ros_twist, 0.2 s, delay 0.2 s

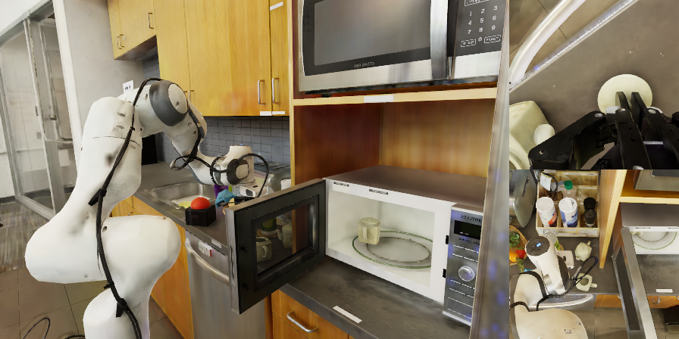R 597 209 31, 2 -4 -100, 75 66 -1, 10. Camera -231 -559 504, 74 65 -19, 65 -76 -4

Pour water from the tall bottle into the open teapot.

twist: {linear: {x: 0.002, y: 0.001, z: 0.000}, angular: {x: 0.00, y: 0.01, z: 0.01}}
gripper: {position: 0.033}
